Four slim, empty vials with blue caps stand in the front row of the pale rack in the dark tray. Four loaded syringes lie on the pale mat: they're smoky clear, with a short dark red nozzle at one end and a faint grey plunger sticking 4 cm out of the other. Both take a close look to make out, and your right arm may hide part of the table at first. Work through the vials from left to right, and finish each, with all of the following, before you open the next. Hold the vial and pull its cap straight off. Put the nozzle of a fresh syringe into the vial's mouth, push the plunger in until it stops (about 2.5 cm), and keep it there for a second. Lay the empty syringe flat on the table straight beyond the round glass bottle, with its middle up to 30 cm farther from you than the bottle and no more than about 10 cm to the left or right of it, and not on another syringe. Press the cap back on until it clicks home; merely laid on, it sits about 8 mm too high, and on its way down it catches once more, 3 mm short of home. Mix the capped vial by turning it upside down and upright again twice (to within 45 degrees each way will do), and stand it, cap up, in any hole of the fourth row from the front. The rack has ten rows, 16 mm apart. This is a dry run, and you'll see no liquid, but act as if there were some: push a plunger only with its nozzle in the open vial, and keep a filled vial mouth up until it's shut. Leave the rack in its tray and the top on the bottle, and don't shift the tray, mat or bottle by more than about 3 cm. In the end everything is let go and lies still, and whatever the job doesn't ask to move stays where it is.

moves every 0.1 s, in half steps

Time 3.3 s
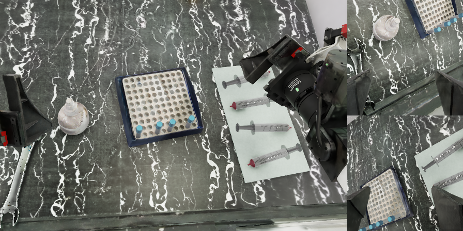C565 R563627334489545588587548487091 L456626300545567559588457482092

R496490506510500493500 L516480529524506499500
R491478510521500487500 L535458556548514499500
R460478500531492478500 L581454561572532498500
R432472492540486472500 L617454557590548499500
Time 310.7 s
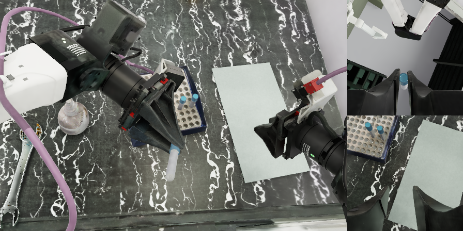C565 R566635308456551574585497552036 L518606282582511444534411532014

L479560487644522396490
L486560497648522394490
L494558508652522390490
L501554518654522388490
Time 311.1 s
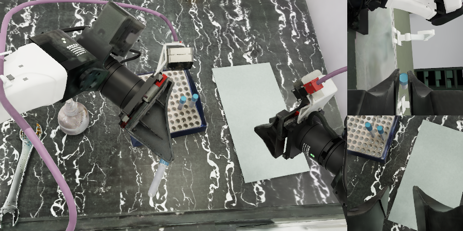C565 R566635308456551574585497552036 L517613282582512444491407466014

L507544522640520398490
L509534523625518409490
L503520512577512442490
L496510502532508474490
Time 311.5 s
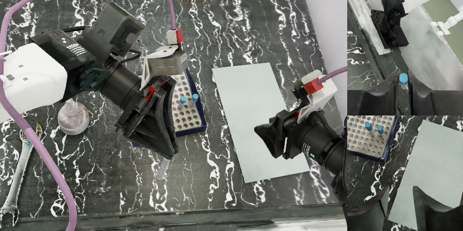C565 R566635308456551574585497552036 L519617286582513445458448426014

L489496487471500514490
L481484475427496544490
L480472471386490572490
L480462469361488588490
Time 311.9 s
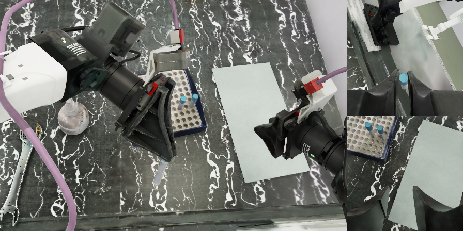C565 R566635308456551574585497552036 L518616284582513444471426440014

L483452475346486600490
L489448481340486603490
L496446492336484605490
L502446502334484607490
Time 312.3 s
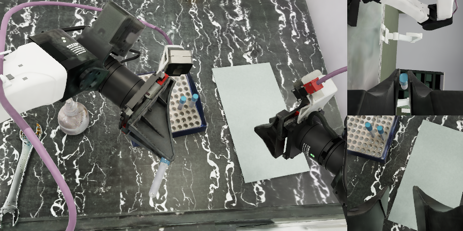C565 R566635308456551574585497552036 L517610282582512444513401498014

L509452513330484609490
L513456519325484613490
L515468523336486605490
L515478525346486600490
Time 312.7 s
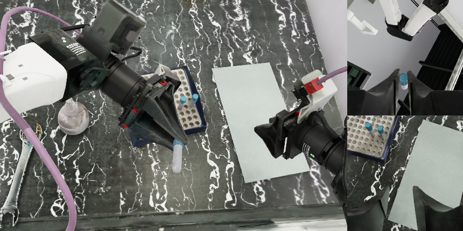C565 R566635308456551574585497552036 L519603283582510444548433557014

L505504514379488583490
L496526502412488567490
L497544518480486541490
L504552542537482524490
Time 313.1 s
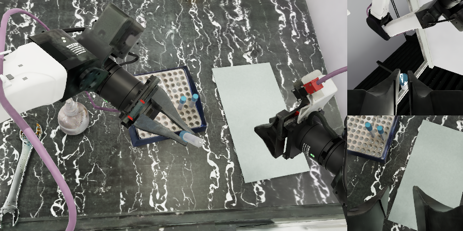C565 R566635308456551574585497552036 L520603285582514445556467576014

L506552580594478511490
L506556614632474505490
L496566638652470510490
L494570648663468515490
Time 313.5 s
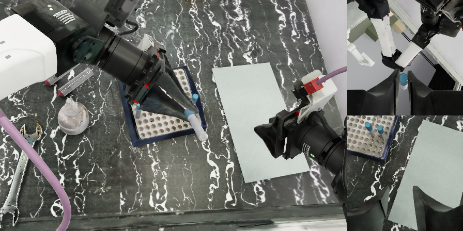C565 R566635308456551574585497552036 L522606298588539472548428549014

L490556652671468522490
L485530657679466526490
L477508659682460534490
L473500659682454542490
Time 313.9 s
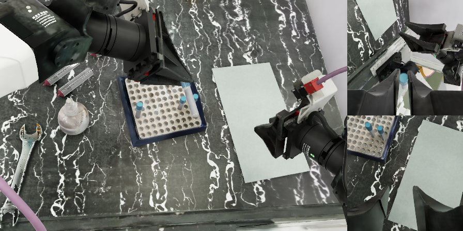C565 R566635308456551574585497552036 L521609318583550524553416488014

L470492651673440552490
L462482646669426555490
L469516596645424556490
L475546549623428553490
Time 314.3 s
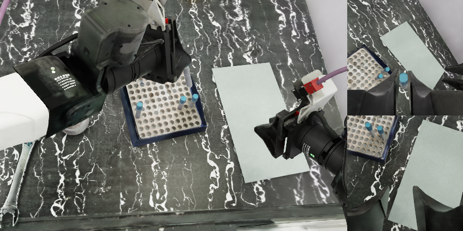C565 R566635308456551574585497552036 L521613329562531572577457452014

L481608511585444551490
L486654499555456547490
L473654517530466536490
L461634526515472525490
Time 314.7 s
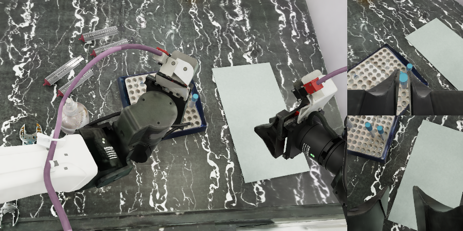C565 R566635308456551574585497552036 L523636326546524585589491455014

L455586526509478513490
L461556524508484504490
L465546520504486504490
L465548516500488506490
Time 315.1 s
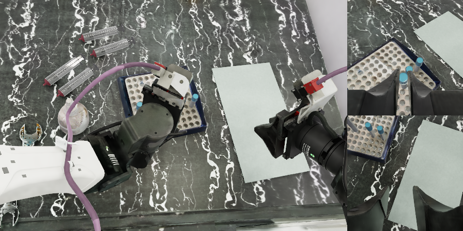C565 R566635308456551574585497552036 L522643327543522587590494457014

L465542514500488506490
L465536514500488506490
L467536512500488506490
L467536512498488506490
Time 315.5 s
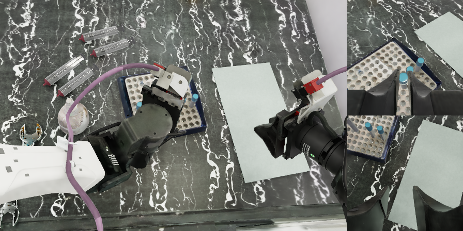C565 R566635308456551574585497552036 L521643327543522588590494457014

L467536512498488508490
L467538512498488508490
L471534510498490506490
L480522507500494504490
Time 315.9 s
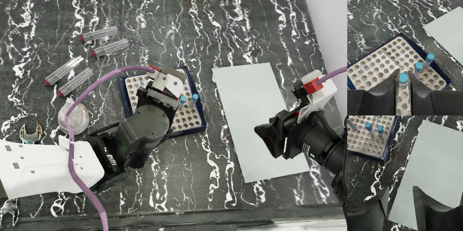C565 R566635308456551574585497552036 L518648328538524589592496461014

L492504504
L500492502
L504492500
L502496500
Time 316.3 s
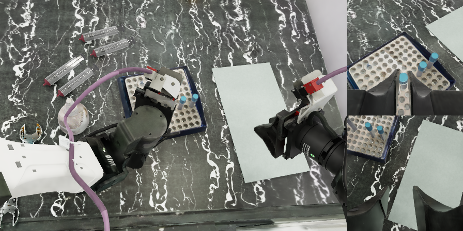C565 R566635308456551574585497552036 L517648329538523590592496462014

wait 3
L500500500
L498498504
L498502504
L500506502500500502490
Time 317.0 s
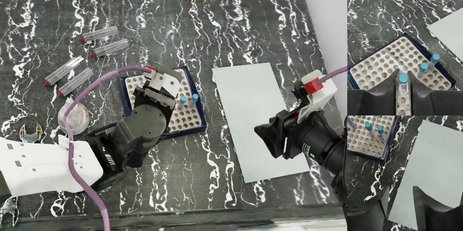C565 R566635308456551574585497552036 L516648329537523590593497463014

L502514500
L502522498498500504490
L502530498496500506490
L502534498496500506490
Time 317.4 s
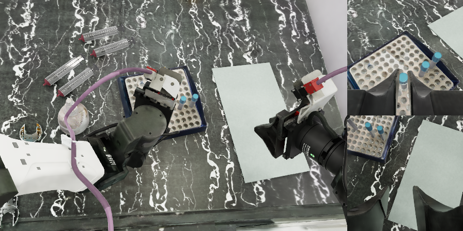C565 R566635308456551574585497552036 L516650330537524590593498463014

L502534498496500506490
L502536498496500506490
L504526498
L502520498
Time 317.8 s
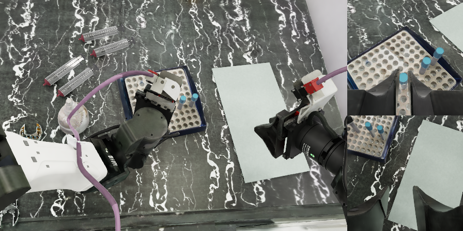C565 R566635308456551574585497552036 L517653330536525590593498463014

L502518496
L502512498
L502510498
L502510498
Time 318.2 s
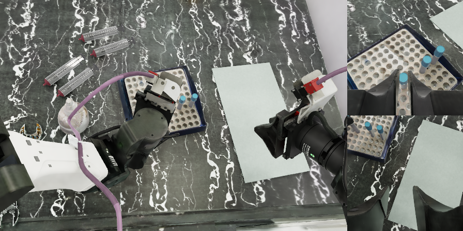C565 R566635308456551574585497552036 L516654330536526590593499463014

L502508498
L502506498
hold
hold
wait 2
